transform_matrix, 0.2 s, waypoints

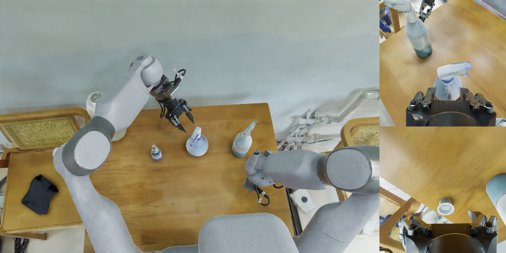R 384 -281 63, 34 -36 -87, 73 69 -1, 87. L 516 28 160, -31 -42 -85, -74 67 -6, 45. Camera 51 58 1198, 41 -3 -91, -7 -100 0
right matrix: -0.601 0.726 0.335 0.384 0.628 0.688 -0.363 -0.281 -0.494 -0.008 -0.869 0.063; gripper: 0.087
left matrix: -0.597 -0.741 -0.308 0.516 -0.611 0.669 -0.424 0.028 0.520 -0.065 -0.852 0.160; gripper: 0.045

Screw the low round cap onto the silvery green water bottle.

right matrix: -0.600 0.725 0.338 0.387 0.625 0.689 -0.368 -0.282 -0.500 -0.009 -0.866 0.061
left matrix: -0.596 -0.740 -0.311 0.516 -0.608 0.669 -0.426 0.028 0.524 -0.065 -0.849 0.160
